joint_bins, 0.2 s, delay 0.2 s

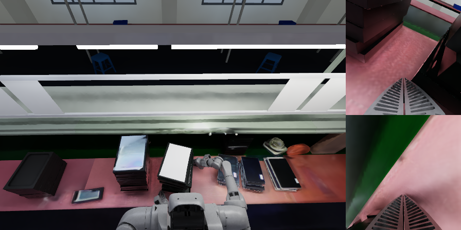R joints -42 -24 -6 -71 111 -52 -41, 514 -137 23, 33 53 -78, -56 -56 -62, 0. L joints 105 8 24 -110 -24 -11 30, 258 140 29, 77 11 -63, 36 -89 29, 0. Camera -83 55 1399, 66 -2 -75, -2 -100 1

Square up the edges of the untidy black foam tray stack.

127 128 128 127 128 129 128 0 128 128 128 128 128 128 128 0
